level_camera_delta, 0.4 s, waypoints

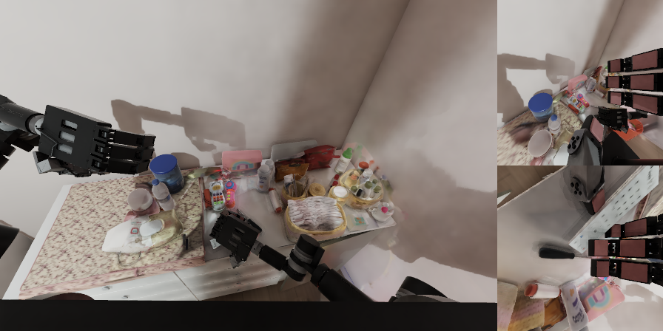R -65 833 377, -69 72 -1, -21 -19 96, 14, tips -26 91 162, -20 130 157, -38 118 106, -36 140 84. L -330 408 392, 30 88 -36, -91 16 -37, 59, tips -24 -98 157, -20 -158 170, -29 -180 146, -28 -198 118. Base. Camera 862, 1 73 68, 100 -1 0

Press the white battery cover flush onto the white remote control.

R499503500500500500498t500500500m500500500r500500500 L500500500500500500499t500500500i499500500m500500500 B500500500
